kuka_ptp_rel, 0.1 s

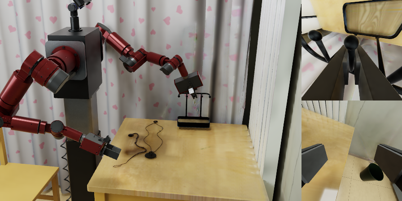R joints 52 -93 79 115 -50 -15 -154, 286 -441 172, 92 -2 -39, 10 -95 28, 78. L joints -145 -111 138 -34 1 84 41, 624 263 200, 38 31 -87, -92 2 -39, 6. Camera 566 -1712 883, -10 93 -34, 99 10 0

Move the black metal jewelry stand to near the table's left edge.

L: PTP_REL {A1 0.22, A2 0.07, A3 0.04, A4 -0.13, A5 0.12, A6 -0.18, A7 -0.12}
L: GRIP(0.0)
